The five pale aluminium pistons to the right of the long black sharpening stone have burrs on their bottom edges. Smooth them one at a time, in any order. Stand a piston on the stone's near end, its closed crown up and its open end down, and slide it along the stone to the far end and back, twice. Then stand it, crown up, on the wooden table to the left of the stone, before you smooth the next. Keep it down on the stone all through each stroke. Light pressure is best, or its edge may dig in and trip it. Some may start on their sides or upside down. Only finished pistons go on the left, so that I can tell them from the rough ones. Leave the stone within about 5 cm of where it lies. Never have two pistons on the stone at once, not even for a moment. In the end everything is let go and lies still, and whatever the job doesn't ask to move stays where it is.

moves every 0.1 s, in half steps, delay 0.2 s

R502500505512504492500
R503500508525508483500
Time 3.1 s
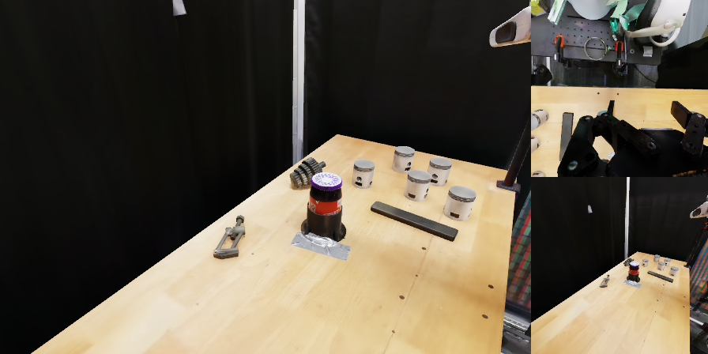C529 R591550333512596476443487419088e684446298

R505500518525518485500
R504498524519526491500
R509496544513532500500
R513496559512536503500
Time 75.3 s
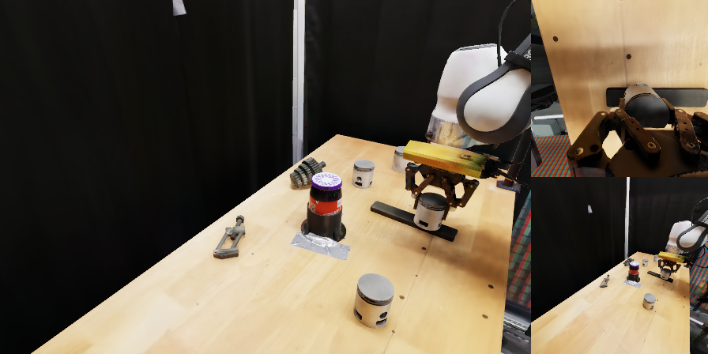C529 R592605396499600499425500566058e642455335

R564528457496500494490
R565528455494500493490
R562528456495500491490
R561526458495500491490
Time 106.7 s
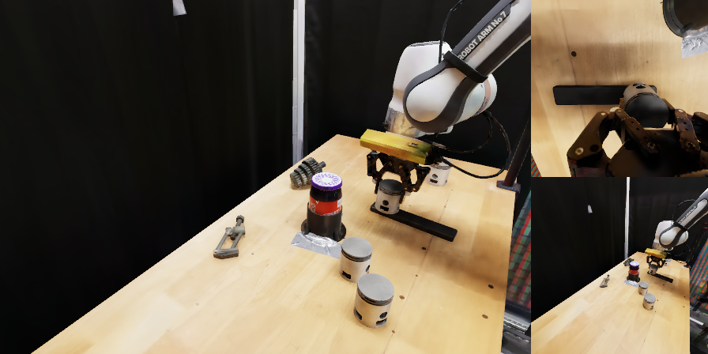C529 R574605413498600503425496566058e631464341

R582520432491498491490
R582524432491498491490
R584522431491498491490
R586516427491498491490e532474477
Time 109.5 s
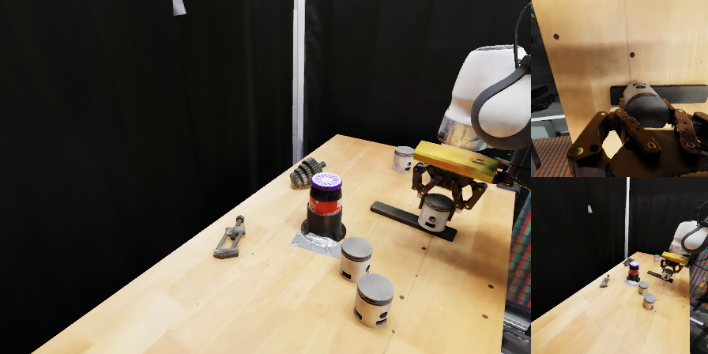C529 R593605396496600504426494567058e643454333

R494500504
R494500504
R494500504
R494500504
R494500504
R494500504
R494500504
R494500504
R503504499498500499490
R510506492495498496490
R523506484494498495490
R530506477494498493490
R537506473493498492490
R544506467491498491490
R547506464492498490490
R553508461490498489490
R557510458488498488490
R556510460488500488490
R558514459486500487490
R561512458485500484490
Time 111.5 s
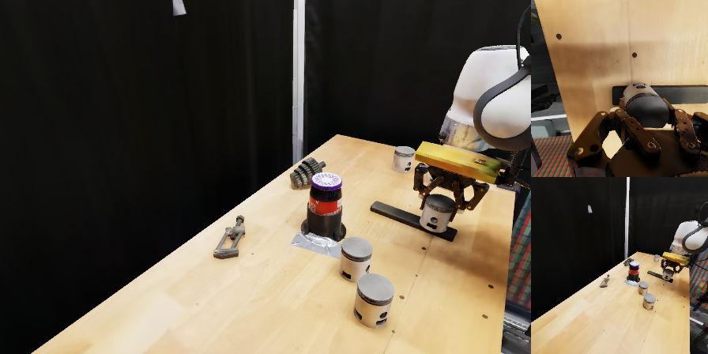C529 R594605395496600504426495566058e643454333

R558512459487500485490
R558516459487500485490
R558518460487500485490
R557518462487502485490
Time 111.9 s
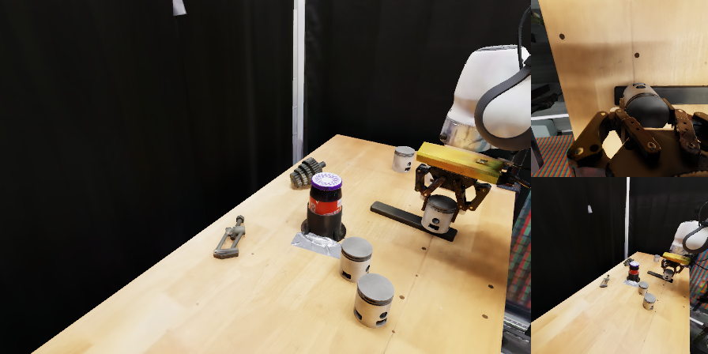C529 R594605394497600503425495566058e644454333

R500500500500500500490
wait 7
R512504492498500499490
R522510486495500496490
R531510479495500496490
R538510474494500495490
R544510467494500493490
R549510465493500492490
R553512461491500491490
R554514459491500491490
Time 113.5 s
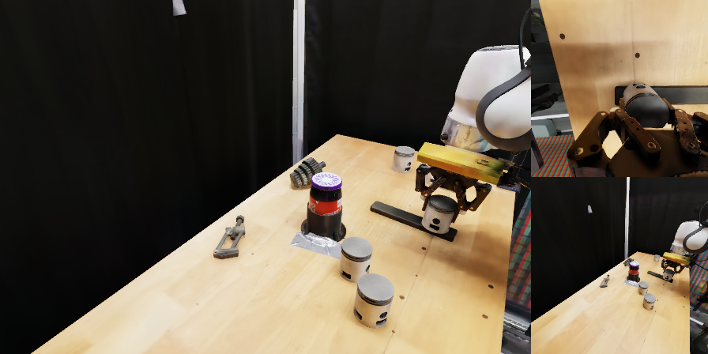C529 R594605394496600504425495566058e644454333

R557518458490500489490
R562522456488500488490
R562520456486500487490
R562520456486500487490
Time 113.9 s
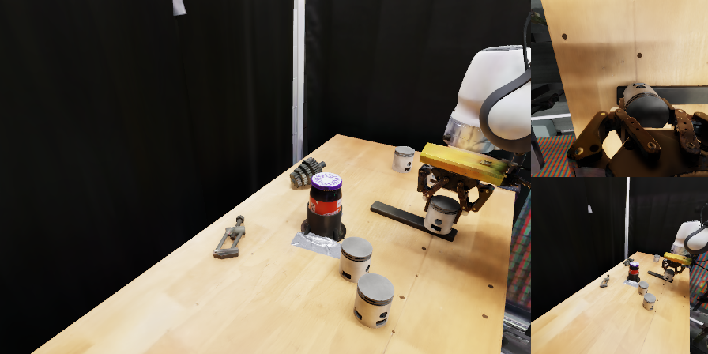C529 R595605393496600504425495566058e644453333

R561518458486500487490
R561518458486500487490
R561518458486500487490
R500500500500500500490
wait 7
R495504506
R487510514496500498490
R477514522
R466512531495500496490
R462512535494498493490
R458510540496498494490
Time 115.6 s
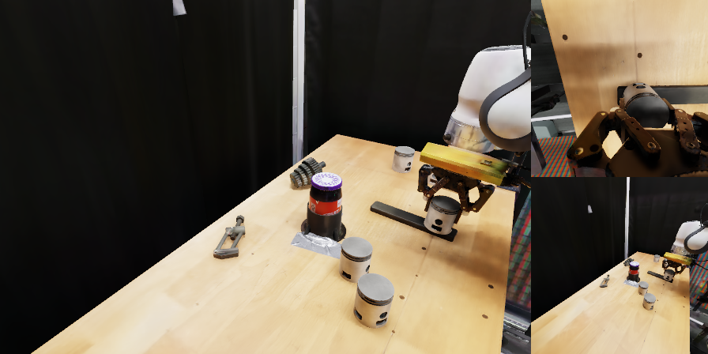C529 R595605393496600503426495567058e644453333

R456510539496498494490
R458508538496498494490
R458508540
R458506540e466524522
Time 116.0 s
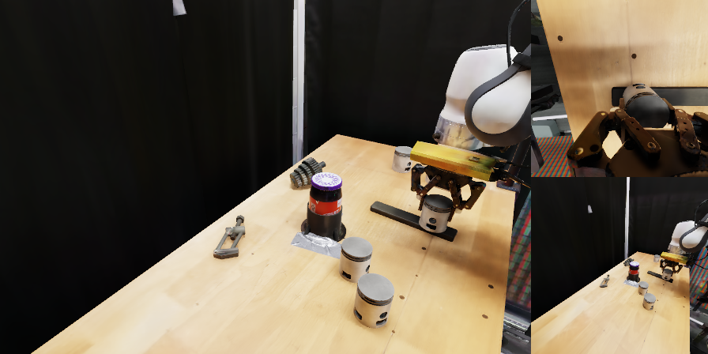C529 R592605396498600500425498567058e642455334

R453506545
R461508537498500495490
R465512533
R466516531
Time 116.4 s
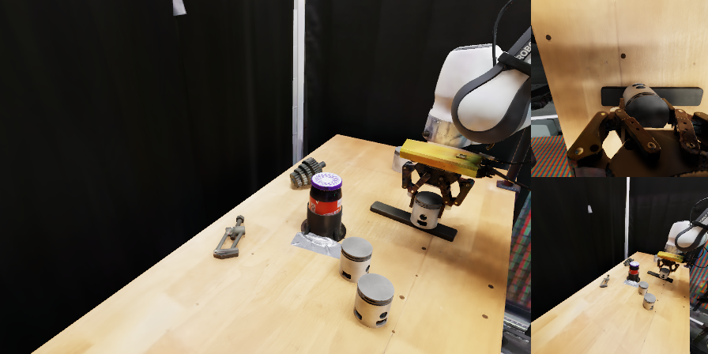C529 R588605399498600500425499566058e640456336

R465512533
R461510537
R455508541
R458502540e471524520
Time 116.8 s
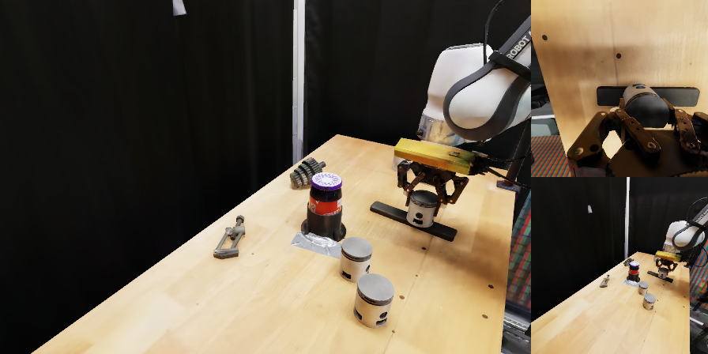C529 R586605401499600499425500566058e638458337

R452502546e469526521
R446502550
R459508541
R467506533
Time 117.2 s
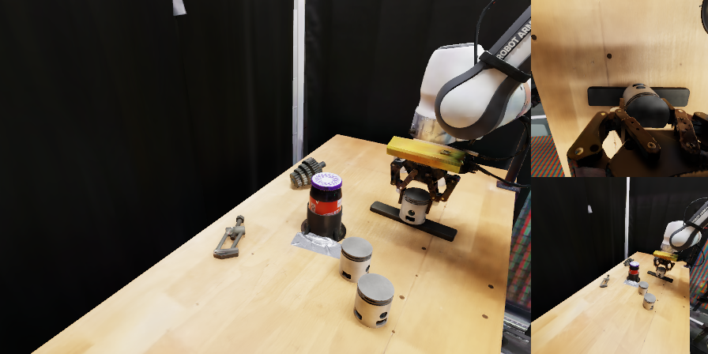C529 R583605403499600501425498566058e637459338

R471510529
R468508532e473526521
R461508537
R462512535
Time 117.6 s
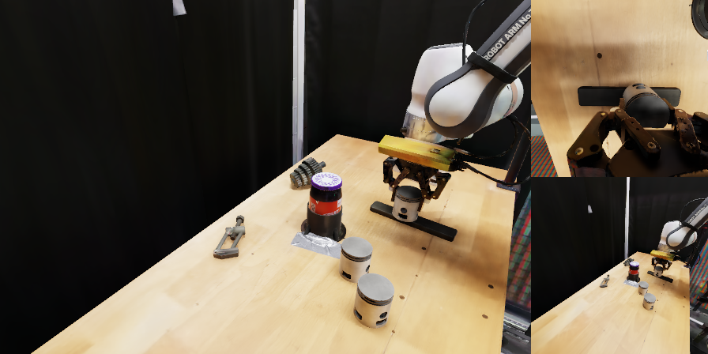C529 R581605406499600501425498566058e635460339

R465516534
R465514533
R465512534
R461514537
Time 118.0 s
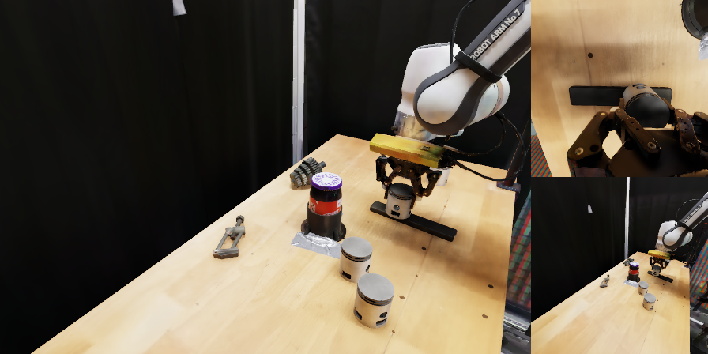C529 R577605409500600500425500566058e632463341

R461516537
R461510537
R460514539
R460512539
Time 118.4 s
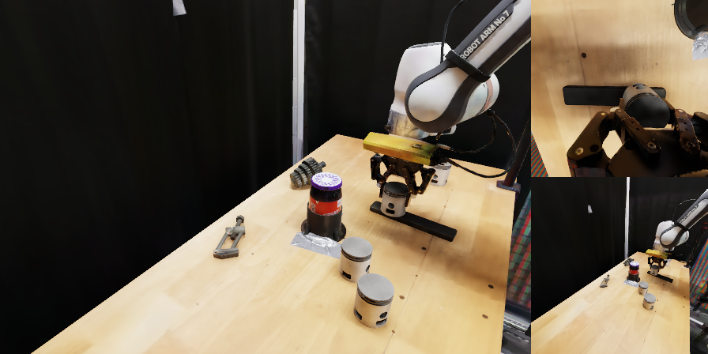C529 R575605411500600499424500566058e631464342

R462514535
R461514537
R460514539
R461514537
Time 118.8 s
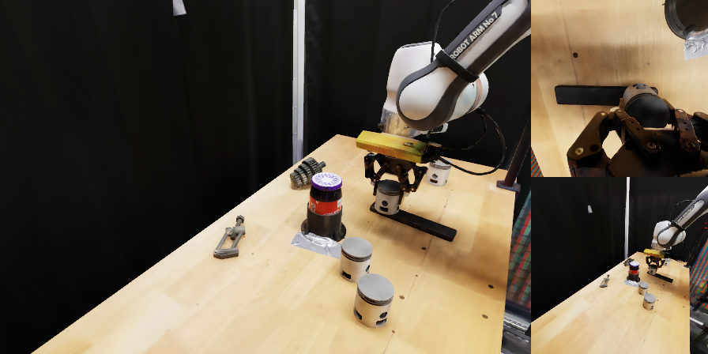C529 R572605413500600499424501566058e629466343

R464514536
R467518533
R492514512
R514518493501502498490
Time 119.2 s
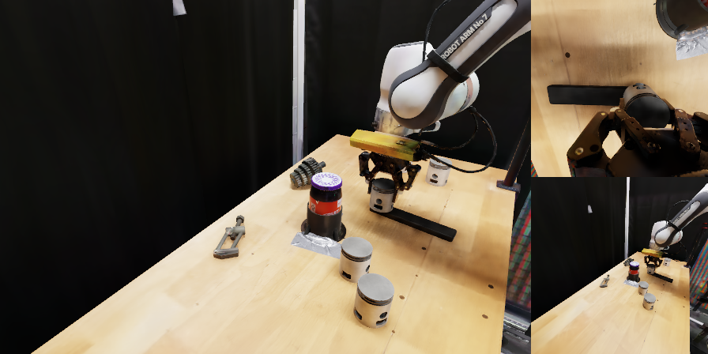C529 R570606416500600499424501565058e628467344

R541512473
R565510455499502497490
R566510451
R578510445493502492490
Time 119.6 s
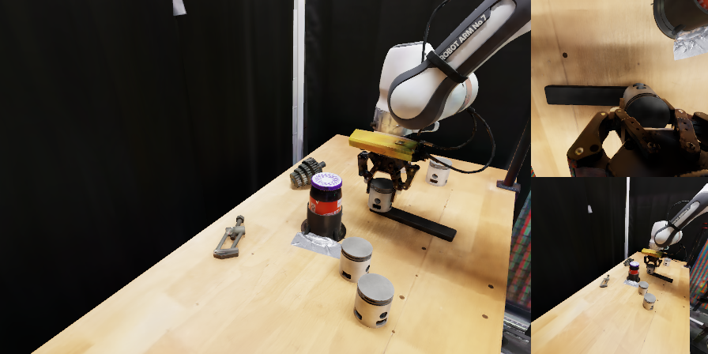C529 R569605416499600501425499566058e628467344

R583510439489502491490
R586508436490502489490
R590512433488500488490
R591508431490500489490
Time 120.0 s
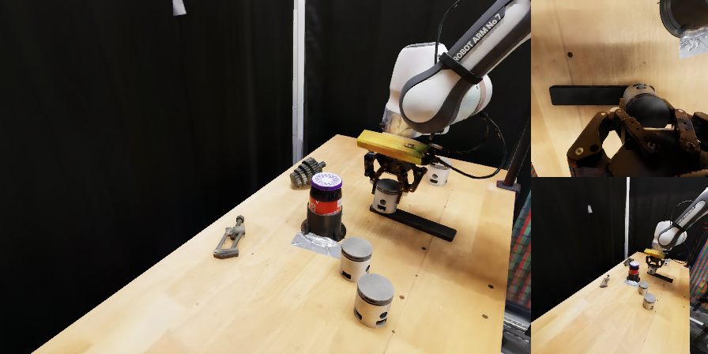C529 R572605414498600503425496566058e630465342

R591506431490500489490
R591508431490498489490
R594502429490498489490e539464472
R603500419490498489490
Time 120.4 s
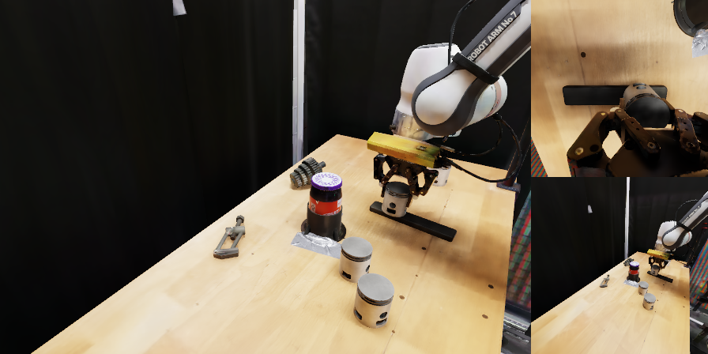C529 R576605411498600502426497567058e633463341

R615498412488498488490e552454462
R615498412488498488490e552454462
R608502413490498489490
R606496417490496489490e554458463
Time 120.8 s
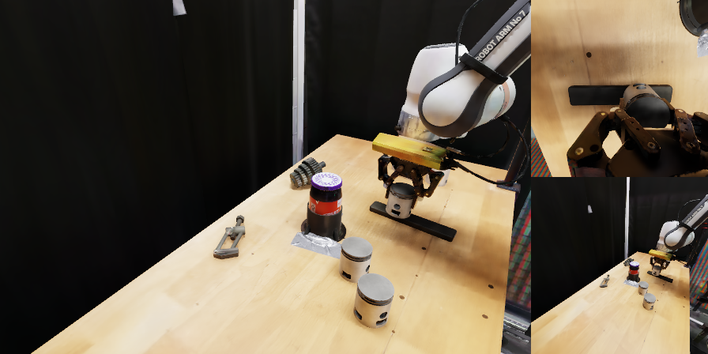C529 R579605408497600502426496567058e634461340

R617494408490498489490
R611498412490496489490
R594500424492496490490
R586496432492496490490e546468471
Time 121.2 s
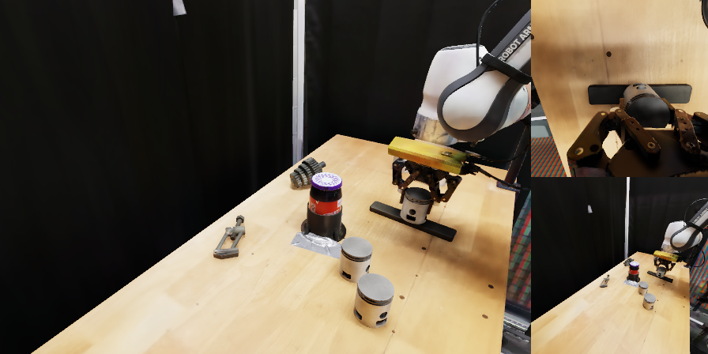C529 R586605402498600501426498568058e638458337

R586498432491496491490
R579500437493496492490
R569504446493496492490e531480479
R573506441493496492490
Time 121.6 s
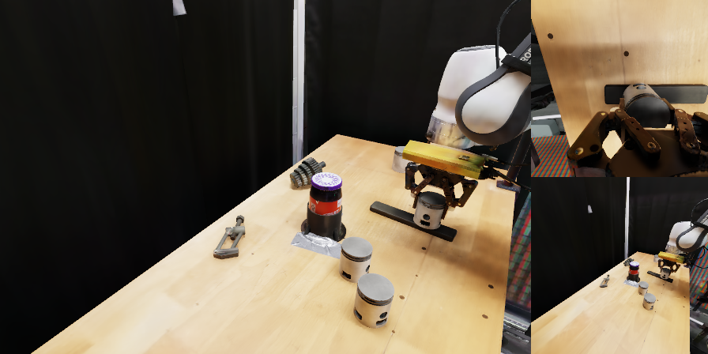C529 R591606398499600501426499567058e641456335

R569510446493496492490
R561510453493496492490e522486486
R564510450493496492490
R565508448491496491490
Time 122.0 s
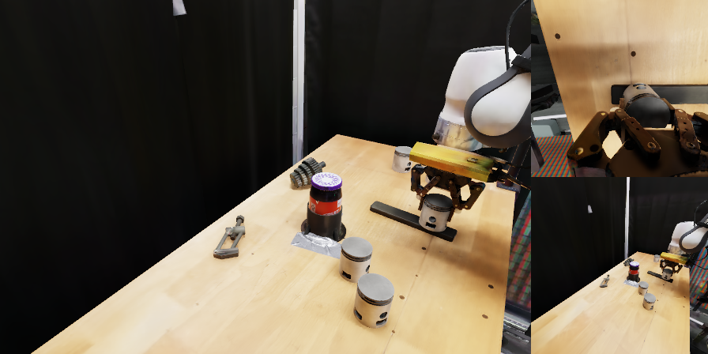C529 R593606396499600501426498567058e642455334

R560508455491496491490
R554508459491496491490
R550506463491496491490
R546504466492498490490
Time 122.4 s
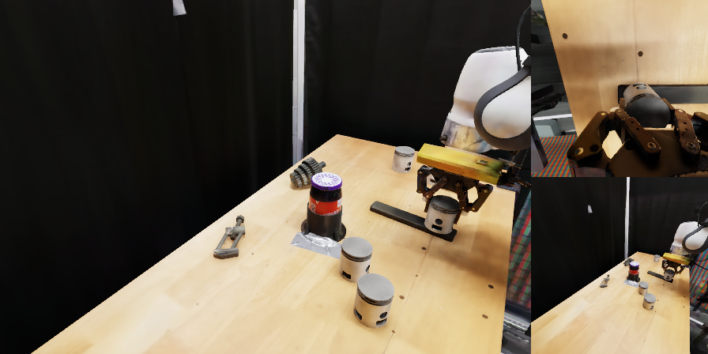C529 R596606394498600502426498567058e643454333

R500500500500500500490
R500500500
hold
hold
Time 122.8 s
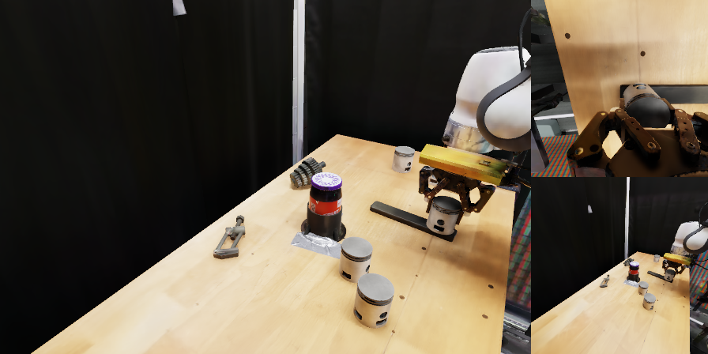C529 R596606393498600502426498567058e644454333

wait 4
R496490494499498497490
R492480488495498496490
R480466471495498496490
R473452459495500496490
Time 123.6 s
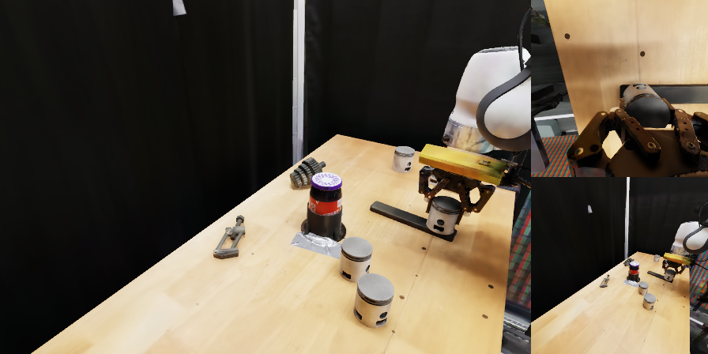C529 R596606393498600502426498567058e644454333

R460452442
R453454430
R463464437
R465472431
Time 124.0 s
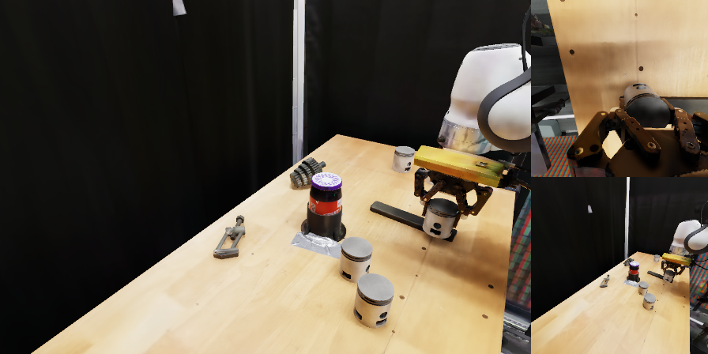C529 R590604387499600501425498566058e644453330

R468476426
R464478420
R459478416
R458476415
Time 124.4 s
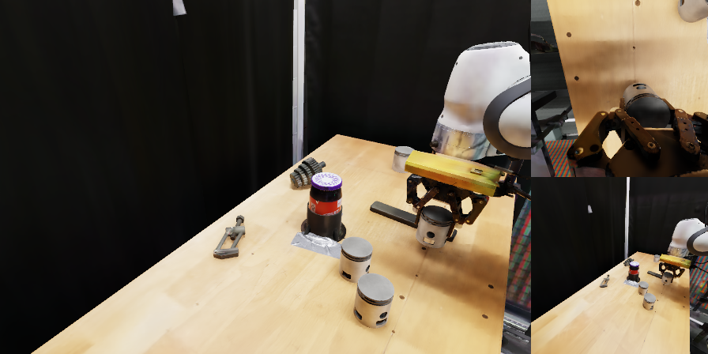C529 R582602378499600501425499566058e643452327

R457476417
R476476443
R475476445
R470476445
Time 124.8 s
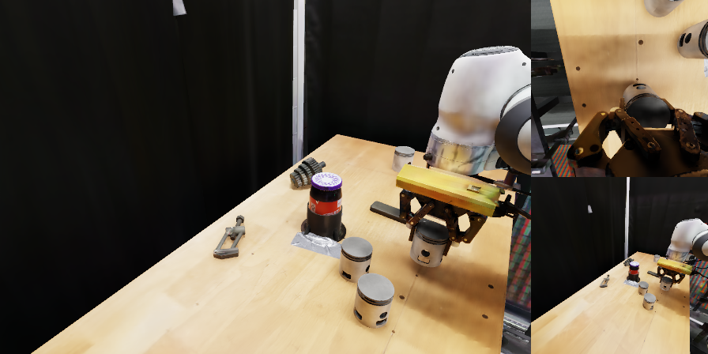C529 R574602365499600500425499566058e641452324

R464476440
R456482434500500496490
R455486435
R465490456
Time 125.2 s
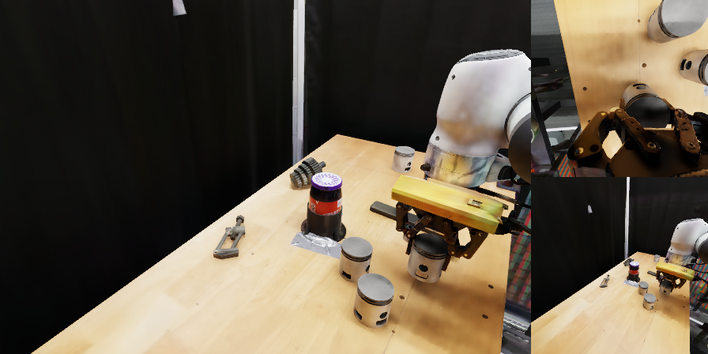C529 R569602355498600499425499566058e640452321

R474504471501502494490
R480516482501502494490
R483522490501502494490
R483526494502504495490
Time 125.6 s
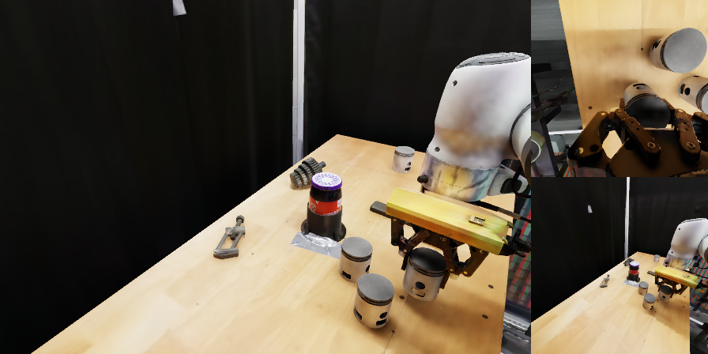C529 R564602346498600499424499565058e639452319

R485524500
R486520502
R487516505
R488514508
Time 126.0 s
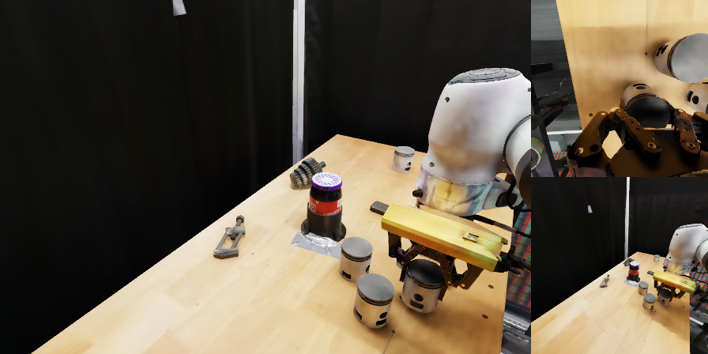C529 R563607344500600499424501565058e635454319

R488508508
R489504506
R489502506
R491504505
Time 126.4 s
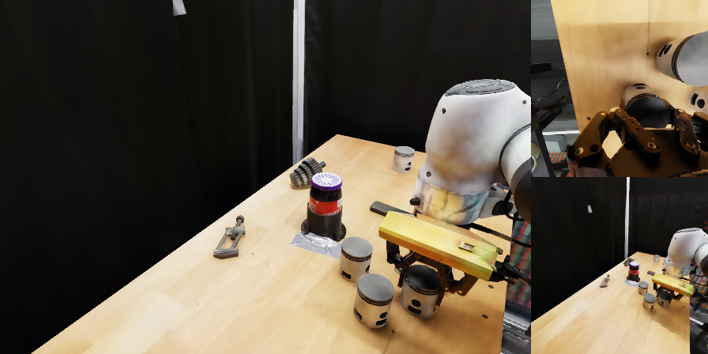C529 R563610344500600499424500565058e632456320

R491508505
R491508505
R493508506
R493508506
R493506506
R493506506
R493506506
R495506506
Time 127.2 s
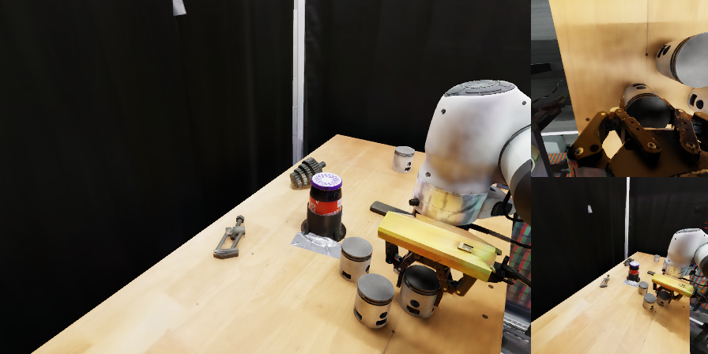C529 R562610345500600500424500565058e632456320

R496506505
R498506505
R498506505
R498506505
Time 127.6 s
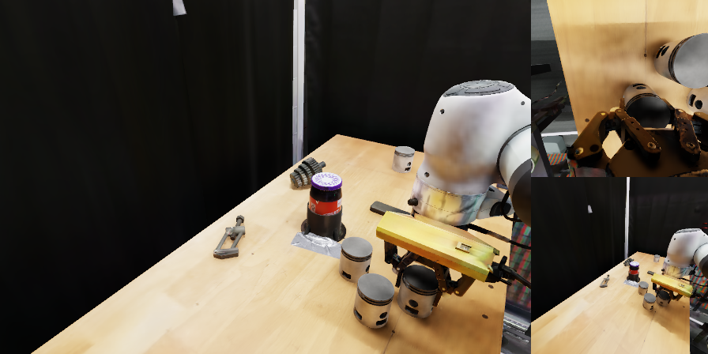C529 R562610345500600500425500566058e631456320

R500506504
R503506503
R504506502
R504506502
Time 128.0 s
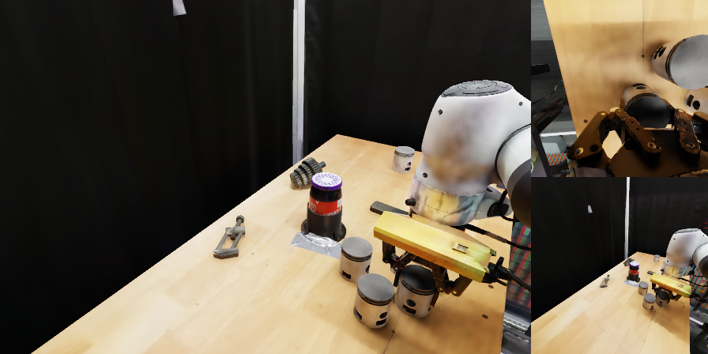C529 R561610345499600500425499566058e631456320

R504506502499500497521
R504506502499500497521
R504506502499500497521
R504504502498500499514
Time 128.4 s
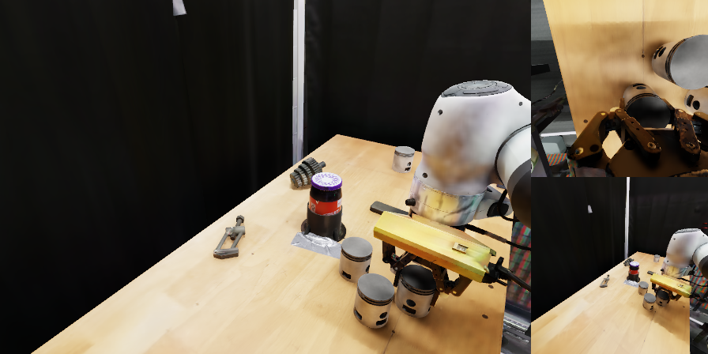C529 R561610345500600500425499566062e631457320

R504498502
R502492501
R500490500
R501490498
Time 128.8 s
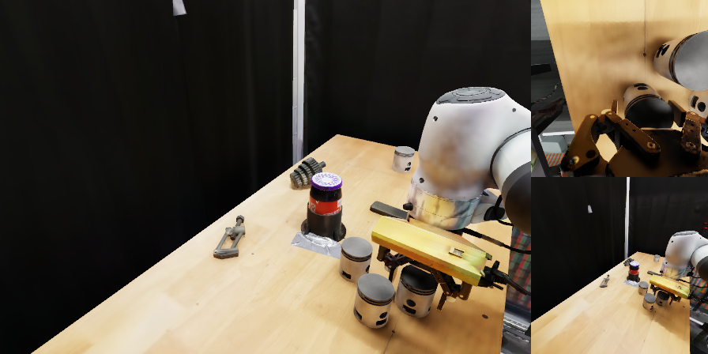C529 R561612345501600500425501567079e630458321

R503490499
R503490497
R503492497
R505492498
R508486497500498500509
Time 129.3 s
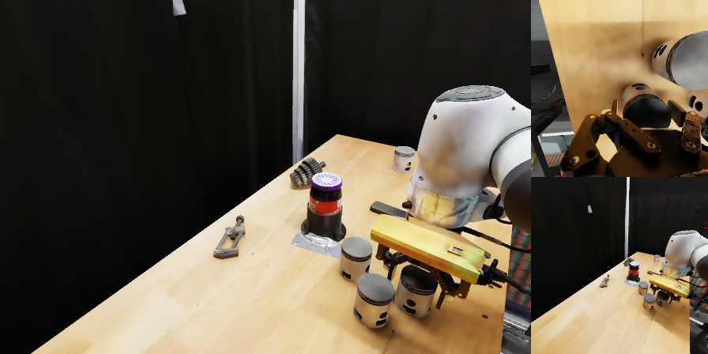C529 R560611345500600500425500567079e630457321

R508478497498498499509
R510450498499500497508
R510426498
R511410501
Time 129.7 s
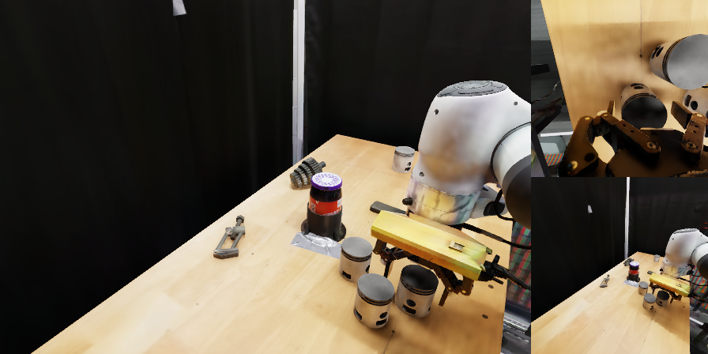C529 R560609345500600500425500566088e632456320

R512404503
R523426517503496499500
R532450530503492499500
R548478553503488499500
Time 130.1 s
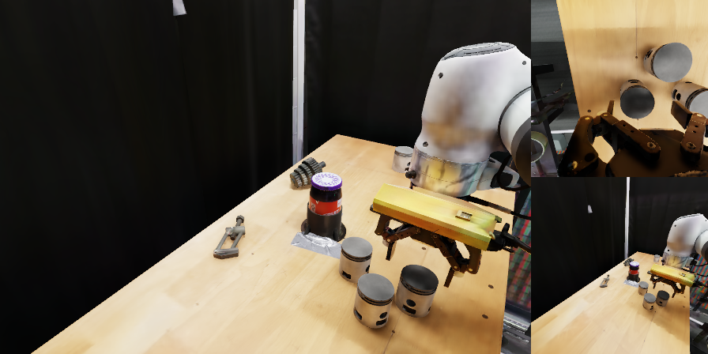C529 R559596346499600499424500565088e640452319

R557496572502486496500
R552504565502490496500
R550504569502490496500
R550502569502490496500
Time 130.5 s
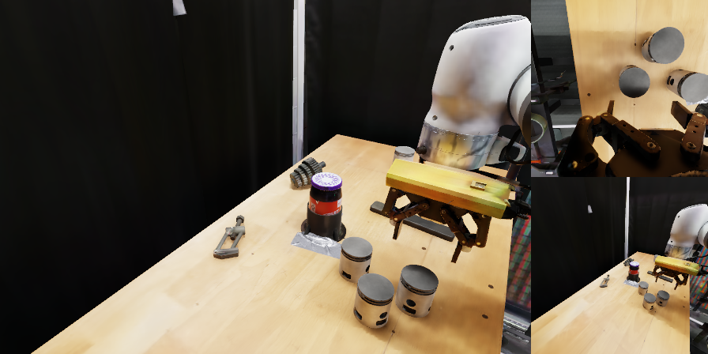C529 R564592353499600499421500562088e646449319

R554502575501488498500
R557500581501488498500
R558500584501488498500
R557500583501488498500
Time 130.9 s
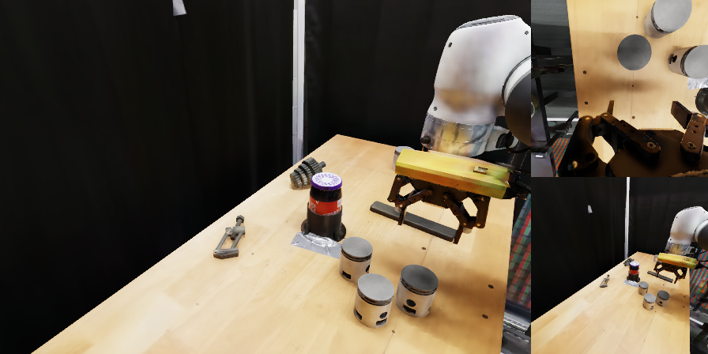C529 R571593364500600500418500558088e647449321

R539500555501492498500
R537500554498492499500
R537500559498490499500
R544500573498490499500
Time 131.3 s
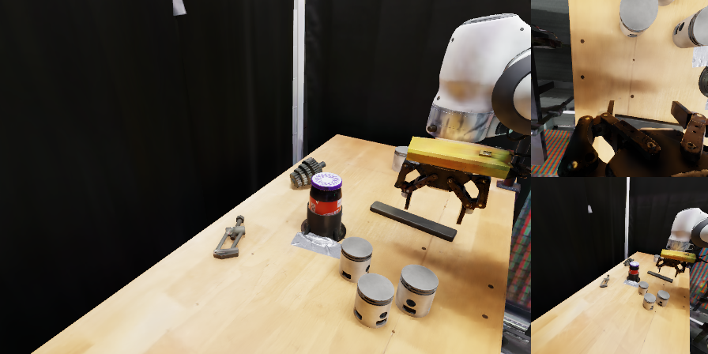C529 R579593377500600500415500553088e649449324

R550500584499490497500
R549502590499490497500
R544502591499490497500
R542506592499490497500
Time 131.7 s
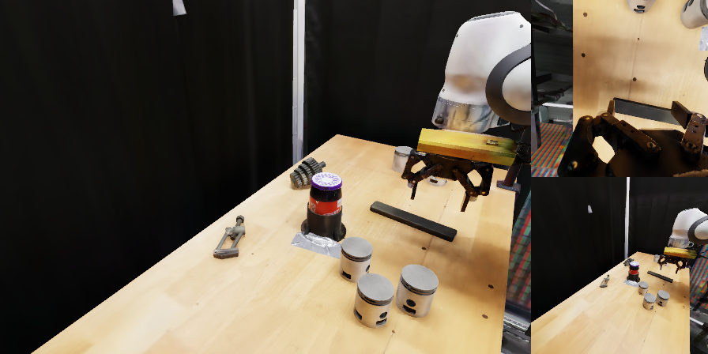C529 R586592386500600500413500549088e650449326

R541510593499490497500
R541514593499490497500
R526516569499492497500
R527516572497492497500
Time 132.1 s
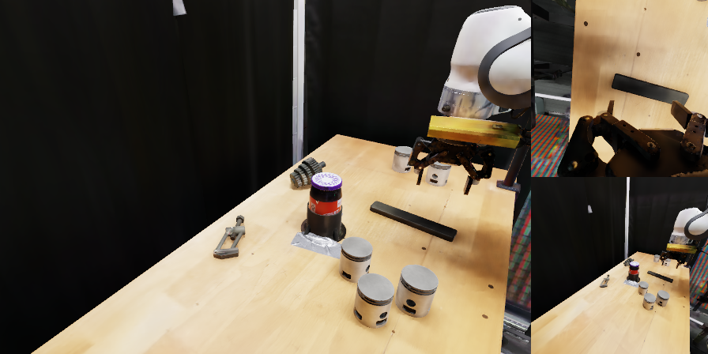C529 R595591399499600501410499543088e651450329

R527516576497492497500
R534514588497490497500
R543514599500490496500
R546516602500490496500
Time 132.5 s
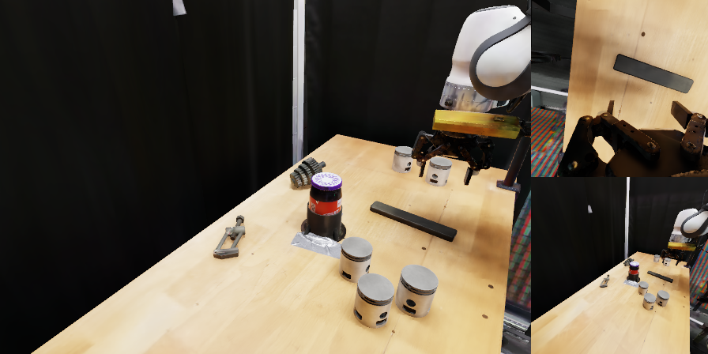C529 R599591407498600500408499540088e651451332

R544518601500490496500
R528518574497492497500
R526518573497492497500
R528518579497490497500
